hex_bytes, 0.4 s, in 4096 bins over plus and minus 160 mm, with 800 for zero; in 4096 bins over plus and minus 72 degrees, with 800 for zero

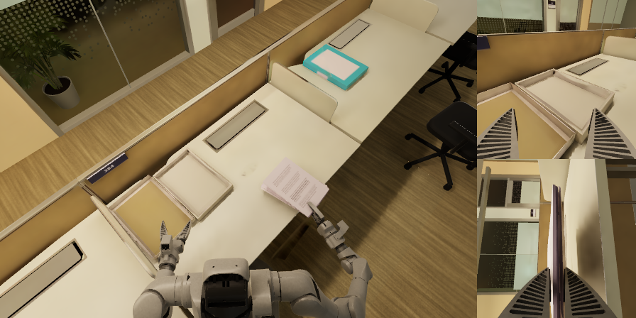R 358 1364 529, -49 2 87, 1 100 -1, 22. L -315 1265 409, -3 40 92, 100 -1 3, 119. Camera 1452, -1 86 52, 100 1 0

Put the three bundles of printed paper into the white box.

7FD8027FF800800800FFF800800800800800800041
